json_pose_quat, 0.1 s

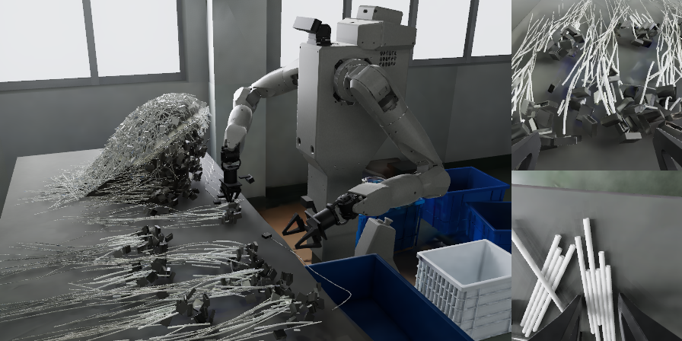R 393 -186 13, 0 0 -100, -7 100 0, 30. L 392 450 146, 93 2 -38, 1 -100 -2, 89. Camera 968 1699 872, -32 -88 -34, -94 34 0
{"right": {"position": [0.393, -0.186, 0.013], "rotation": [0.001, 0.035, -0.999, -0.002], "gripper": 0.030}, "left": {"position": [0.392, 0.450, 0.146], "rotation": [0.010, -0.830, 0.001, -0.558], "gripper": 0.089}}

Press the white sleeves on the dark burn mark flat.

{"right": {"position": [0.393, -0.186, 0.023], "rotation": [0.000, 0.038, -0.999, -0.003], "gripper": 0.031}}
